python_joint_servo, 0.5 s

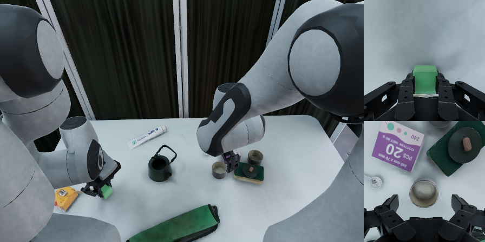R joints 5 4 14 -153 -3 157 34, 391 -112 74, 0 0 -100, -84 -54 1, 85. L joints -6 2 16 -171 -5 172 91, 303 310 31, -1 0 -100, -85 52 1, 28. Camera -152 0 781, 73 4 -68, 2 -100 -3
right.servo_j([0.096, 0.077, 0.237, -2.677, -0.053, 2.749, 0.592])
right.gripper.move(0.085)
left.servo_j([-0.101, 0.038, 0.278, -2.982, -0.084, 3.006, 1.586])
left.gripper.move(0.028)

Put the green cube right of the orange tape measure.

right.servo_j([0.099, 0.072, 0.233, -2.678, -0.053, 2.745, 0.591])
left.servo_j([-0.093, 0.071, 0.250, -2.964, -0.153, 3.028, 1.656])
left.gripper.move(0.000)
